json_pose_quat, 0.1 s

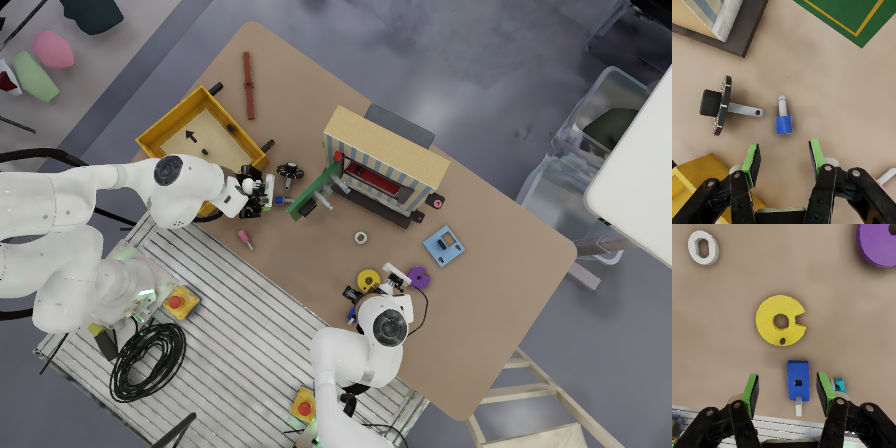R 366 -188 54, 3 16 -99, 1 -99 -16, 60. L 436 191 66, 28 -36 -89, -81 -58 -2, 52. Camera 361 -111 1267, 11 8 -99, 59 -81 0
{"right": {"position": [0.366, -0.188, 0.054], "rotation": [0.078, -0.997, -0.005, -0.017], "gripper": 0.060}, "left": {"position": [0.436, 0.191, 0.066], "rotation": [0.098, 0.863, -0.448, 0.212], "gripper": 0.052}}

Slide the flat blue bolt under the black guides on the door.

{"right": {"position": [0.367, -0.193, 0.052], "rotation": [0.055, -0.998, -0.010, -0.012]}, "left": {"position": [0.440, 0.189, 0.058], "rotation": [0.104, 0.859, -0.450, 0.222]}}
